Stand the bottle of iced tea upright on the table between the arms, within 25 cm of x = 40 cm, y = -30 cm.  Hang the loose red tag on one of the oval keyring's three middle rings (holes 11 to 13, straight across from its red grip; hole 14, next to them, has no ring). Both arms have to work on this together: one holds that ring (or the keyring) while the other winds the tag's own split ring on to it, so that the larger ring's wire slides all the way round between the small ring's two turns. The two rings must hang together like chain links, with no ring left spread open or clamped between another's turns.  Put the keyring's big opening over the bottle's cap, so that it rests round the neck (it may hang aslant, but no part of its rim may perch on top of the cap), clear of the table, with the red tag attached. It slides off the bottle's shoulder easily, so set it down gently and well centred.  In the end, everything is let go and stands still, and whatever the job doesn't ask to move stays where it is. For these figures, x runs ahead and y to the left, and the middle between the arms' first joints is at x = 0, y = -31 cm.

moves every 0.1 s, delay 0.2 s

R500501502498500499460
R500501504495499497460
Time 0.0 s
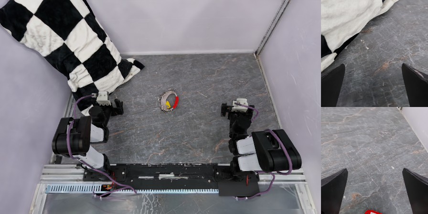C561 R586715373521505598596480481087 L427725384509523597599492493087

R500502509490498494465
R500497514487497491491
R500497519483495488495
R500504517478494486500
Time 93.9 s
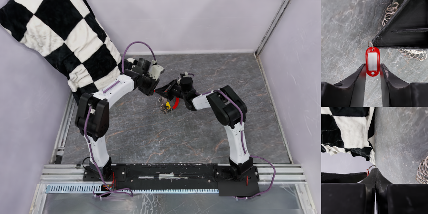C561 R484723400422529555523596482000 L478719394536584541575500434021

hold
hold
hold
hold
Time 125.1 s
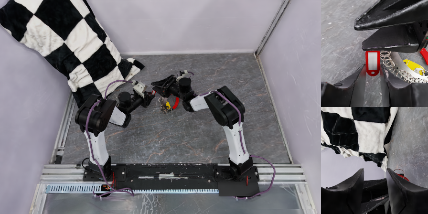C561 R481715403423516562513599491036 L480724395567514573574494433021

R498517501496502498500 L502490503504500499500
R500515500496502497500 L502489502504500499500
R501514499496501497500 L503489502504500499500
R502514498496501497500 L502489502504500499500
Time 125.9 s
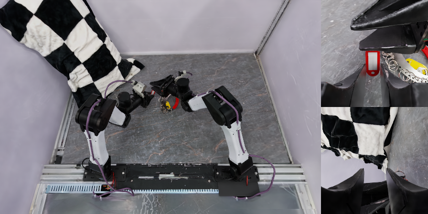C561 R479716404424516563512599490035 L479725396566514574575494434021

R502512498497500497500 L501489502504500499500
R502511498497500498500 L502490502504500499500
R502510498498500498500 L502490502504500499500
R502510498498500498500 L502490502504501499500
R502509498498500498500 L501490502504501499500
R502509498498500498500 L501490502504501499500
R502509498498500498500 L501490502503501498500
R502509498 L502490502503501498500
R501509498498500498500 L502490502504501498500
R502509498498500498500 L502490502504501499500
R501509498 L501490502504501499500
R501508498 L501490502504501499500
R501507497 L501490502503501499500
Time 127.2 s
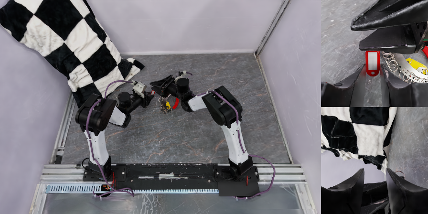C561 R479717404424516564512599490035 L479725396566515574575494435021

R500505496 L502490502503501498500
R499502496 L501491502503501499500
R499500496 L500494503
R498496496501497501500 L499497504
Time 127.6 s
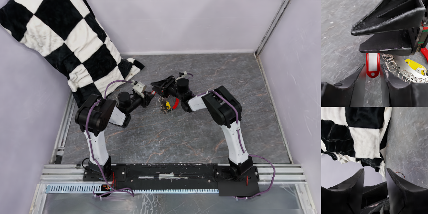C561 R480720405426520565514598487035 L479724395567513573574494433021

R496474502507498506500 L496521499493497502504
R495463506509499508500 L494548494484497505500
R495464506509500507500 L493555493481497506504
R500500500500500500500 L500500500500500500504
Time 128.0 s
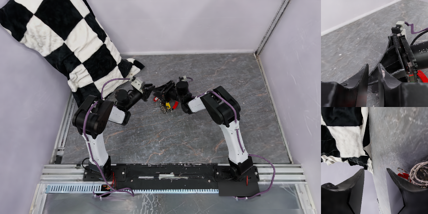C561 R481729402426529561521596480035 L481708398569495572573502431012

R500500500 L500500500500500500500
L501492502502500499504
L500496502500500500504
L500498502
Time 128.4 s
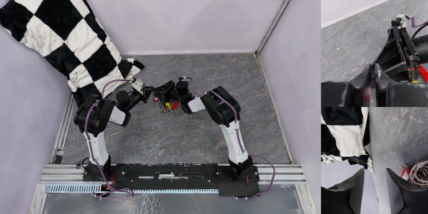C561 R481729402426529561521596480035 L481712398569497573573501431004

L500500502499500500504
hold
hold
hold
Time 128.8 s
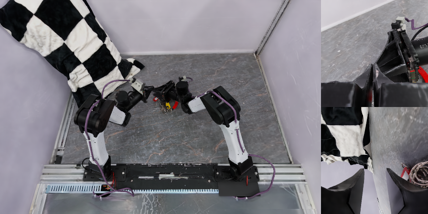C561 R481729402426529561521596480035 L481711398569496573573502431000

hold
R500497500500500500465 L499501499498500501530
R500495500500500500465 L497501497498500501530
R501488500501500500478 L493500492498500501523
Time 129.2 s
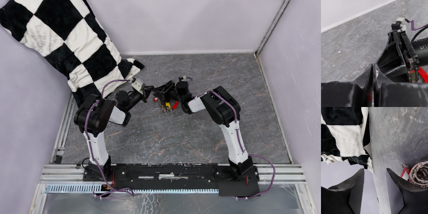C561 R481729402426530560521595479029 L481711398569495573573502431003

R502481501 L489498487
R507475500502498499500 L485499483497499502500
R512470499502496498500 L484502482494498503500
R520471496500492495500 L488506486489496506500
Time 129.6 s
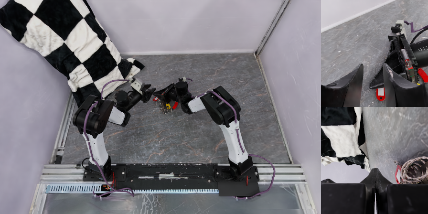C561 R481731401427534559524594476000 L480710397569496573573502431029

R527475493499490493500 L491511489484494509500
R534484493497489490500 L492518491479491512500
R535491490496489489500 L492525493475489515500
R532497486495487489500 L494527494473489516500
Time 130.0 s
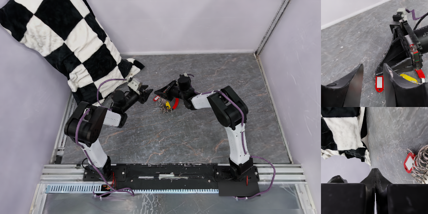C561 R485724399424538553530592476000 L477707393566502575575500434029

R530500485495486489500 L493528496472488517500
R529499487495486489500 L490529495472487518500
R528495490497487490500 L489531492472487519500
R522489494499489493500 L489530490472488518500
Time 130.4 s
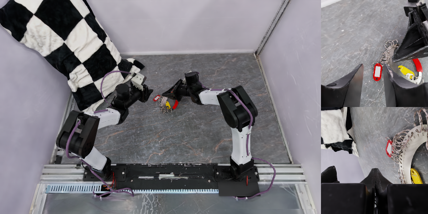C561 R495726395425552541544586472000 L477708393558524578581495441029

R517486496501491496500 L489528489473488518500
R509485499502494499500 L491527490474488517500
R505484503503496500500 L494531490474488516500
R502482506505498502500 L496538490475489515500
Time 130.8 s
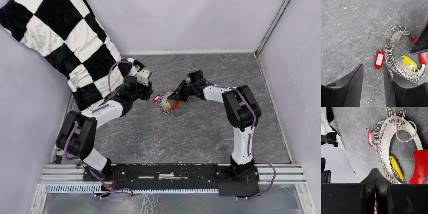C561 R502729391427561531554579471000 L477710394546547575586496450029

R501480509506499503500 L495541490476490514500
R501479511506499503500 L494536490480491512500
R500479511506499503500 L494528492483492510500
R500481510506499503500 L496522493486493509500
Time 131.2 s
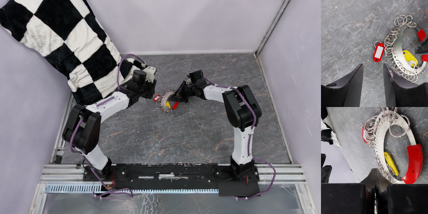C561 R503730390427562528556578471000 L479716394535565568590497457029

R500486507504500502500 L498521494487494509500
R500494503 L497519493489495508500
L497519493489495507500
R500502501 L496519492490495507500
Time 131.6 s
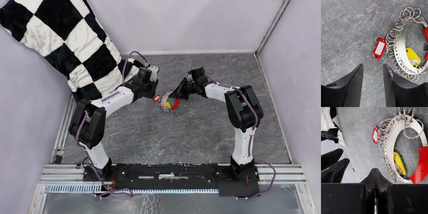C561 R503724392425559531554581476000 L479719394527573562592498462029

R500502501 L496516494492496506500
R500502501 L496514494494497505500
R500502501 L495512493495498504500
R500503501 L495511495496498504500
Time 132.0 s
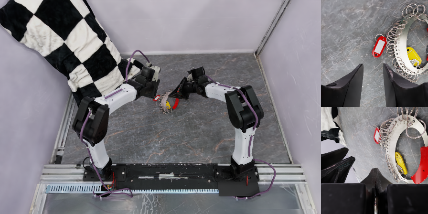C561 R503724392425559531554581476000 L480721393523578559594498465029

R500503500 L496510496496499504500
R500503500 L496510496496499504500
R500503500 L497509496497499503500
R500503500 L498506497498499502500
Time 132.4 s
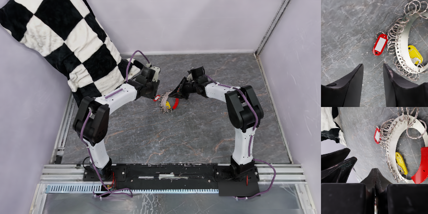C561 R503724392425559531554581476000 L479722393522579557594499465029

R500503500 L499503498
R500503500 L499502499
R500502500
R500503500
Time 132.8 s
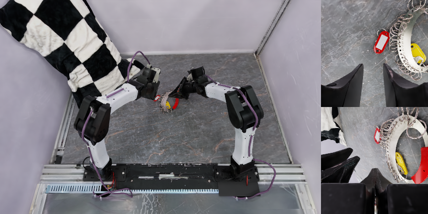C561 R503724392425559531554581476000 L479723392520581556594500466029

R500502500
R500502500 L501504501498500501470
R500503500 L503507503496499501470
R500503500 L506511507492498502482
R500502500 L509512510490497503500
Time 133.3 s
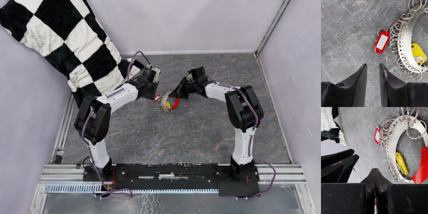C561 R502724392425559531554581476000 L479724392519581555594501466009

R500502500 L510513511488496504500
R500503500 L508515508486495504500
R500503500 L506517505485495505500
R500502500 L504516501486496504500
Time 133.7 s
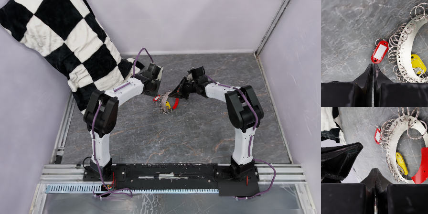C561 R502724392425559531554581476000 L482728397515586549595500469000

L502512498488497504500
L500510495490498503500
L500508495492498502500
L500506496494499501500
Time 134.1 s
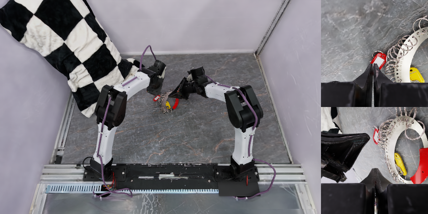C561 R502724392425559531554581476000 L484733400510591539596501473000

L500507496496499500500
L500507496
L500505497
L500506497
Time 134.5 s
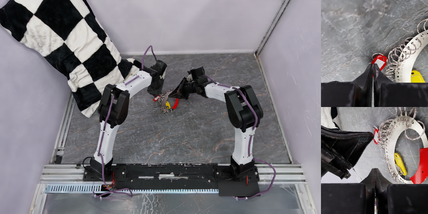C561 R502724392425559531554581476000 L484736400508593535597502475000

L500507497
L500507497
L500507497
L500507497
L500507497
L500506497
L500504499
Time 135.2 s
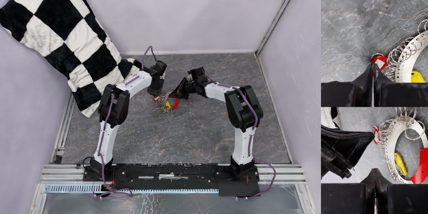C561 R502724392425559531554581476000 L484736400507593535597502475000

L501502499
L500502499
L500502499
L500502498
